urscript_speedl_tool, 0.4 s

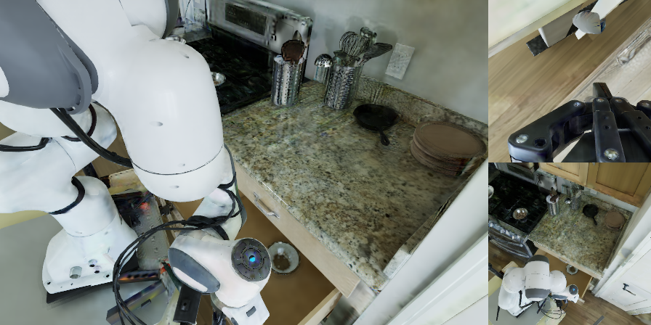R -68 738 250, -24 96 11, 11 -9 99, 1. Camera 586, 0 68 73, 100 0 0

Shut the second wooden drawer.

speedl(in_tool([-0.054, 0.022, 0.070, -0.03, -0.06, -0.02]), a=5)
rq_move(254)
